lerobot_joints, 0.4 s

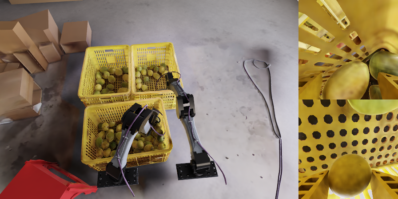R joints 6 175 150 -52 4 -84, 582 -167 61, 23 -5 -97, 97 0 23, 51. L joints -34 136 47 43 -20 13, 392 15 93, 73 -8 -68, -45 -80 -39, 71. Camera -135 43 1158, 54 -3 -84, -8 -100 -1
{"right_j1.pos": 5.6, "right_j2.pos": 175.5, "right_j3.pos": 150.4, "right_j4.pos": -52.1, "right_j5.pos": 4.1, "right_j6.pos": -84.4, "right_grip.pos": 55, "left_j1.pos": -33.7, "left_j2.pos": 136.4, "left_j3.pos": 47.3, "left_j4.pos": 43.1, "left_j5.pos": -19.7, "left_j6.pos": 12.5, "left_grip.pos": 76}

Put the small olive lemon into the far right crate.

{"right_j1.pos": 5.6, "right_j2.pos": 175.5, "right_j3.pos": 150.4, "right_j4.pos": -52.1, "right_j5.pos": 4.1, "right_j6.pos": -84.4, "right_grip.pos": 26, "left_j1.pos": -34.1, "left_j2.pos": 137.5, "left_j3.pos": 47.8, "left_j4.pos": 42.6, "left_j5.pos": -22.6, "left_j6.pos": 12.3, "left_grip.pos": 76}
